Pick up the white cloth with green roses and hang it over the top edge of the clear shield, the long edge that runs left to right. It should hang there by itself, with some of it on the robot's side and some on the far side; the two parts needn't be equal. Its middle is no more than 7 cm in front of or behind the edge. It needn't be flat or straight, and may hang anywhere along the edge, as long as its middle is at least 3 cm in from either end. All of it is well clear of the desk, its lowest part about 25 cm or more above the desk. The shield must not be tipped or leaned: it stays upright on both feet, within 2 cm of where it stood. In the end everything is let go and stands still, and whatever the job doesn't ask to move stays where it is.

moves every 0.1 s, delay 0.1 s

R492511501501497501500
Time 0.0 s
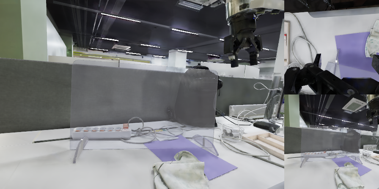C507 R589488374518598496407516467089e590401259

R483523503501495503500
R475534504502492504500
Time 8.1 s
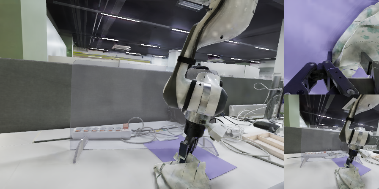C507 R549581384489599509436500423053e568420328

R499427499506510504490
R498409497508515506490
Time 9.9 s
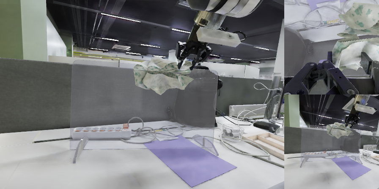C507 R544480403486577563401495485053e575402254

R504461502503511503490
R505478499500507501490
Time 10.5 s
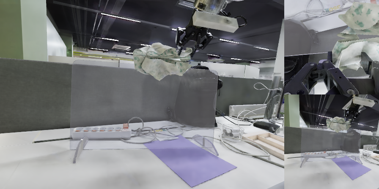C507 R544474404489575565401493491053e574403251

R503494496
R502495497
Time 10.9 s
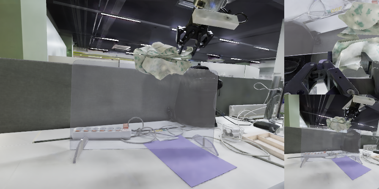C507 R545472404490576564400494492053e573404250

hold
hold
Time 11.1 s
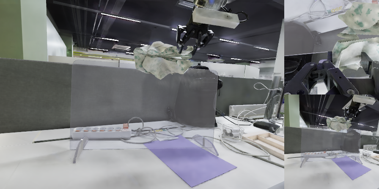C507 R545472403490576564400494493053e573404250

hold
R499502513
R497503525
R494504540501500501490
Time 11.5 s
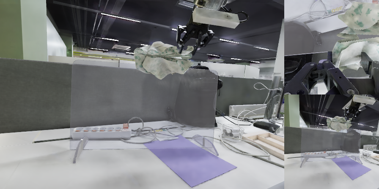C507 R546472405491576564400494493053e573403252

R491505551
R490505546
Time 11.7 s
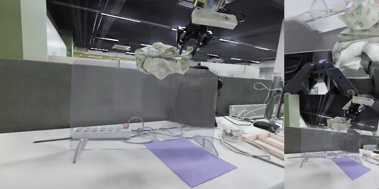C507 R545472411492576564400495494053e572402258

R488507546498500502490
R487507546496500502490
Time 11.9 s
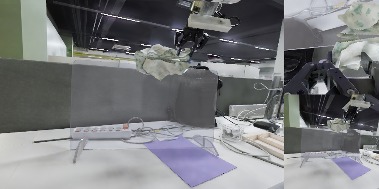C507 R545473416492577563400494494053e572401264

R487507543490499500490
R487510539484499500490
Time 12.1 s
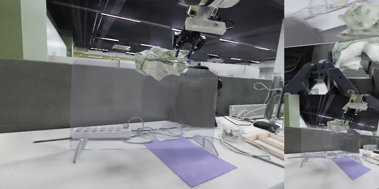C507 R544474420493579561400495495053e572400269

R488510532480499499490
R488510526477499499490
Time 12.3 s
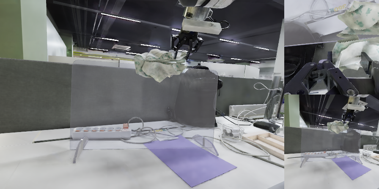C507 R544476423494585553400496495053e573400276

R488511521476499499490
R487511518475499499490
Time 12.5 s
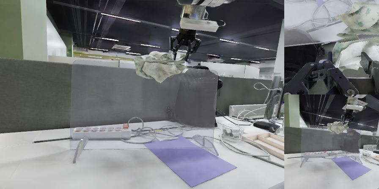C507 R544477425498592539400499497053e575400285

R486512517475498499490
R485513517475498500490
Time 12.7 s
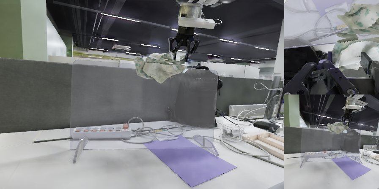C507 R545478426500595530400501497053e576401291

R485511516482498501490
R483511516482498501490
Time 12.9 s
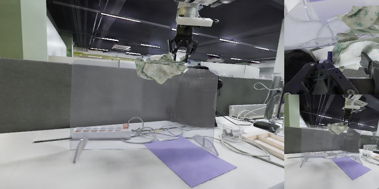C507 R545480427501598517400502497053e579403300

R482512513481498501490
R480510511484498501490
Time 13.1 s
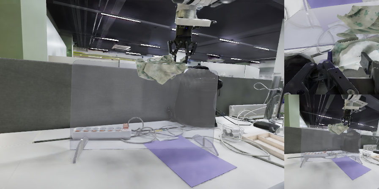C507 R546481427503600508400503497053e580406307

R479511512483498501490
R479512511481498500490
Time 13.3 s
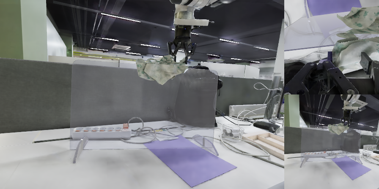C507 R546481428504600502400504497053e580408312

R479511510484498501490
R478510512489498502490
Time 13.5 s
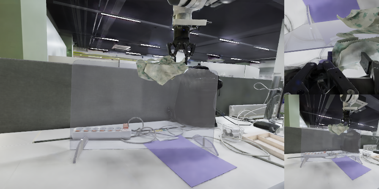C507 R546482428506600493400505497053e581411318

R479509511494497503490
R481506508497497503490
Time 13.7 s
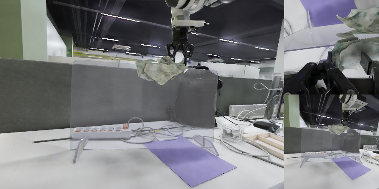C507 R545483429505599489400505497053e581415323

R481504505499497502490
R482502503499497502490
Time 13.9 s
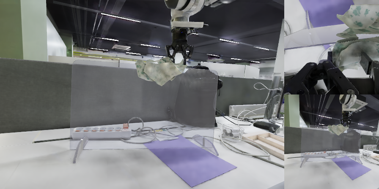C507 R544483430504599488400504497053e580416324

R484503502500497502490
R490503502
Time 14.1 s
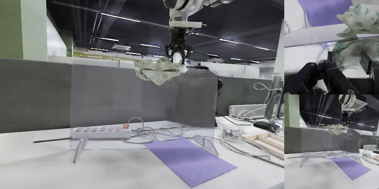C507 R542483430504599488400504496053e580416325

R496503501
R500502501
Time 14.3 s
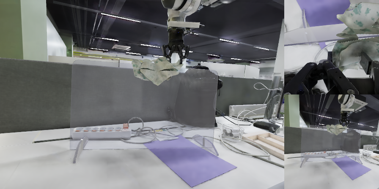C507 R541484430504599488400504495053e579416325

hold
hold
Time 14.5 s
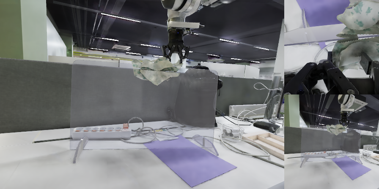C507 R541484430504599488400504495053e579416326

hold
hold
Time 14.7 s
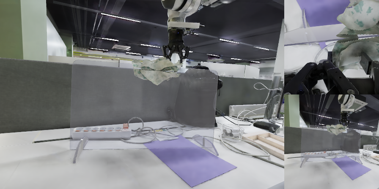C507 R541484430504599488400504495053e579416326

hold
hold
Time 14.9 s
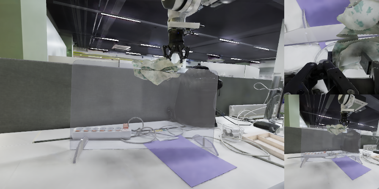C507 R541484430504599488400503495053e579416326

hold
hold
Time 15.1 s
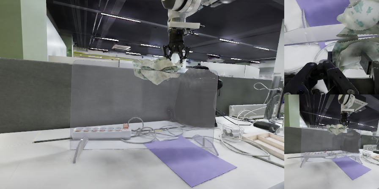C507 R541484430503599488400503495053e579416326

hold
hold
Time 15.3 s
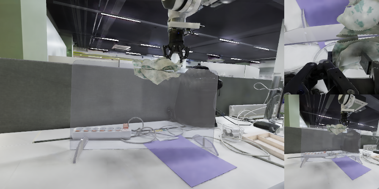C507 R541484430503599488400502495053e579416326

hold
hold
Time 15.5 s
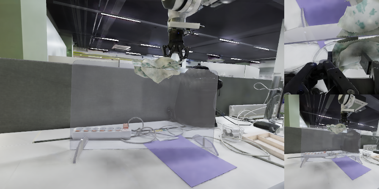C507 R541484431503599489400502495053e579416326

R501501498
R501501497
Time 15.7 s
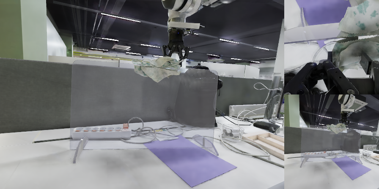C507 R541484431503599489400502495053e579416326

R501500497
R501500497
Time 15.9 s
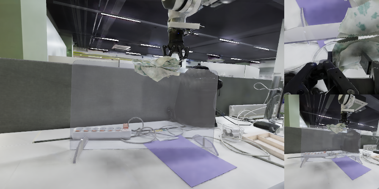C507 R541484431503599489400502495053e579416326

R500499498
R500499498
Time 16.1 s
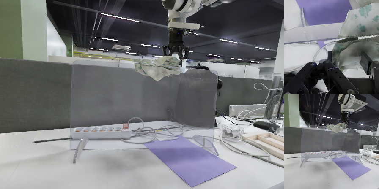C507 R541484431503599489400502495053e579416326

R500499498
R500499498
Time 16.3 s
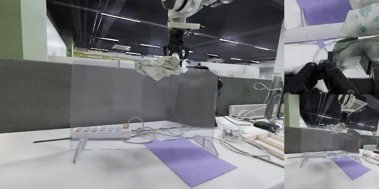C507 R541484431503599489400502495053e579416326

R500499498
R500499498
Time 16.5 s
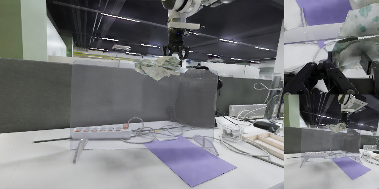C507 R541484431503599489400502495053e579416326

hold
hold
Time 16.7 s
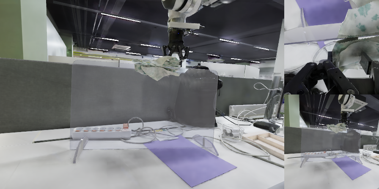C507 R541484430503599489400502495053e579416325

hold
hold
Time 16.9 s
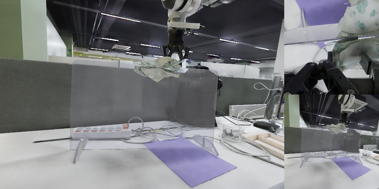C507 R541484430503599489400502495053e579416325

hold
hold
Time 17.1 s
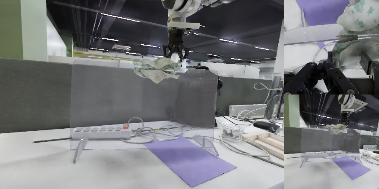C507 R541484430503599489400502495053e579416325

hold
hold
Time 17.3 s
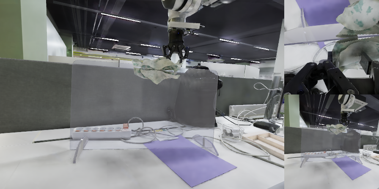C507 R541484430503599488400502495053e579416325

hold
hold
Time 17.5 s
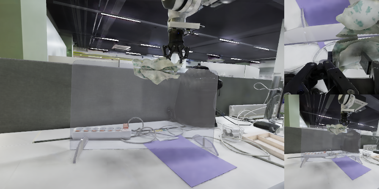C507 R541484430503599488400502495053e579416325

hold
R501500500499501499522
